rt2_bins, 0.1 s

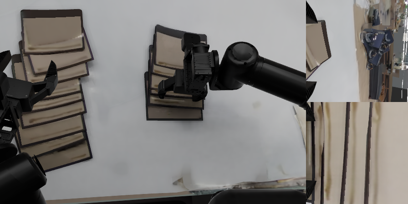R 419 -61 9, -10 2 -99, -9 -100 -1, 94. L 472 338 196, 93 -24 -29, -24 -97 3, 94. Camera 151 198 863, 28 -20 -94, -6 -98 19

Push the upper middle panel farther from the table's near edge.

0 128 128 127 128 128 128 0 128 128 128 128 128 128 0
